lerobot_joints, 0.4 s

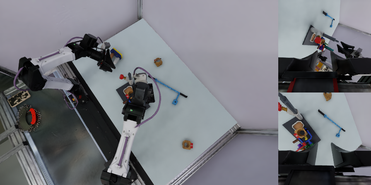R joints 38 98 93 -43 4 -22, 359 -46 224, 57 35 -75, 76 -57 31, 50. L joints 14 73 47 -29 48 -50, 292 232 180, 56 -63 -54, 45 -32 84, 48. Camera 217 -169 955, 15 21 -97, 81 -59 0
{"right_j1.pos": 38.1, "right_j2.pos": 98.0, "right_j3.pos": 93.0, "right_j4.pos": -43.2, "right_j5.pos": 4.1, "right_j6.pos": -22.0, "right_grip.pos": 60, "left_j1.pos": 14.1, "left_j2.pos": 72.6, "left_j3.pos": 47.1, "left_j4.pos": -29.4, "left_j5.pos": 47.8, "left_j6.pos": -50.4, "left_grip.pos": 56}

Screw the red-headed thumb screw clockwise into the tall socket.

{"right_j1.pos": 19.3, "right_j2.pos": 104.2, "right_j3.pos": 89.0, "right_j4.pos": -35.8, "right_j5.pos": -7.1, "right_j6.pos": -12.4, "right_grip.pos": 61, "left_j1.pos": 8.8, "left_j2.pos": 72.1, "left_j3.pos": 35.1, "left_j4.pos": -12.6, "left_j5.pos": 41.4, "left_j6.pos": -80.8, "left_grip.pos": 57}
